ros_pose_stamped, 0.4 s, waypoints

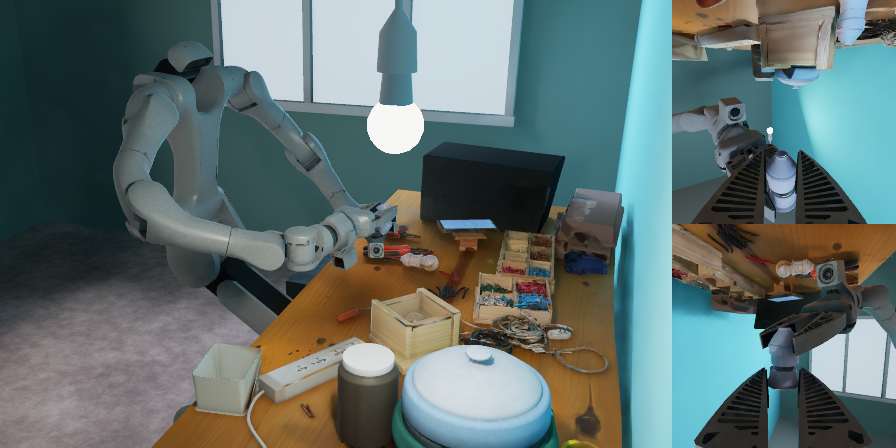R 537 -1 258, 22 97 0, -97 22 0, 41. L 536 -4 206, 43 -86 28, 89 45 -1, 40. Camera 1074 -1590 828, -36 87 -34, 92 39 0
right_pose: {position: {x: 0.5373, y: -0.0010, z: 0.2577}, orientation: {x: -0.441, y: 0.552, z: 0.439, w: 0.554}}
right_gripper: {position: 0.0414}
left_pose: {position: {x: 0.5361, y: -0.0042, z: 0.2063}, orientation: {x: 0.315, y: 0.512, z: -0.422, w: 0.679}}
left_gripper: {position: 0.0402}

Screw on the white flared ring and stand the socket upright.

right_pose: {position: {x: 0.5307, y: -0.0040, z: 0.2495}, orientation: {x: -0.345, y: 0.623, z: 0.349, w: 0.610}}
right_gripper: {position: 0.0362}
left_pose: {position: {x: 0.5318, y: -0.0059, z: 0.2063}, orientation: {x: 0.296, y: 0.523, z: -0.394, w: 0.695}}
left_gripper: {position: 0.0257}
